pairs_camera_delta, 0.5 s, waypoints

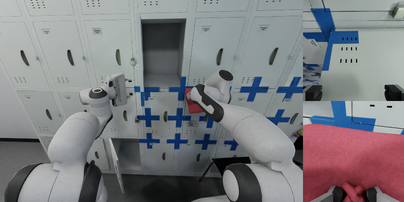R 311 -17 874, -12 36 92, 98 -10 16, 27. L -133 -84 840, 85 -25 47, -1 -89 -45, 78. Camera 1015, -1 -89 -45

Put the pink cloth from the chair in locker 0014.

R: position x=-122 y=-129 z=-18 rotation rx=+14.1 ry=-5.7 rz=+1.1 grip=-27 | L: position x=+0 y=+0 z=+0 rotation rx=+0.0 ry=+0.0 rz=-0.2
